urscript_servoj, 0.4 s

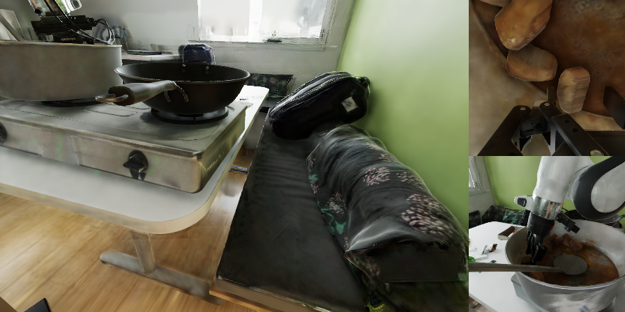R joints 22 26 18 -110 -15 156 -22, 550 451 192, 25 22 -94, -92 35 -16, 57. Camera 259 -478 287, 71 50 -50, 60 -80 5
servoj([0.3840, 0.4594, 0.3070, -1.9266, -0.2608, 2.7265, -0.3924])
rq_move(91)

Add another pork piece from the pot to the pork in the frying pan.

servoj([0.2855, 0.5262, 0.4040, -1.8397, -0.1436, 2.6385, -0.5236])
rq_move(130)
